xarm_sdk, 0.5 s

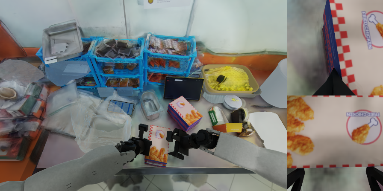R 379 -82 99, 14 56 -82, 98 -21 3, 90. L 390 45 84, 40 -39 -83, -34 -90 25, 0. Base. Head 0 55. Camera 161 60 849, 58 0 -82, 0 -100 0
right.set_servo_cartesian([379.0, -81.9, 98.6, 178.0, -35.0, 79.2])
right.set_gripper_position(846)
left.set_servo_cartesian([389.6, 44.6, 84.0, 163.0, -29.6, -12.2])
left.set_gripper_position(0)
base.move(0.0, 0.0, 0.0)
head.move(0.0, 54.7)

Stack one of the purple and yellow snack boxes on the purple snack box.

right.set_servo_cartesian([371.3, -88.3, 101.8, 179.1, -35.5, 79.5])
right.set_gripper_position(850)
left.set_servo_cartesian([390.2, 48.4, 97.1, 160.0, -29.7, -11.6])
